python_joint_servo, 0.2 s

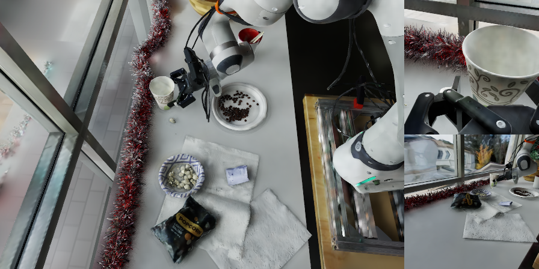R joints -33 47 1 -111 116 127 21, 634 -222 59, 84 33 -42, 36 -93 0, 88. Camera 451 331 851, 4 -46 -89, -100 -9 0
arm.servo_j([-0.582, 0.824, 0.021, -1.935, 2.027, 2.211, 0.369])
arm.gripper.move(0.088)

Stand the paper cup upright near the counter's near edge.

arm.servo_j([-0.570, 0.872, 0.023, -1.874, 2.035, 2.230, 0.382])
